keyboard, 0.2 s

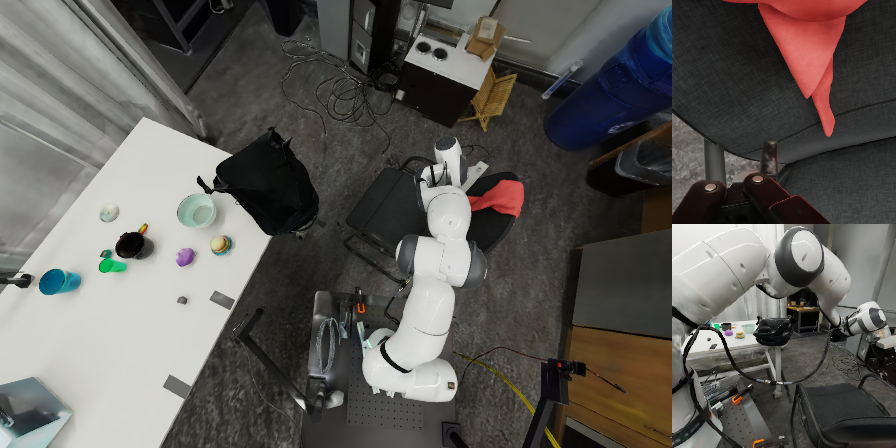R 563 1021 452, 53 84 -14, -65 29 -71, 71. Camera 1089, 0 96 27, 100 0 0

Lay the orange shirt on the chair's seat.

> d4 f6 s1
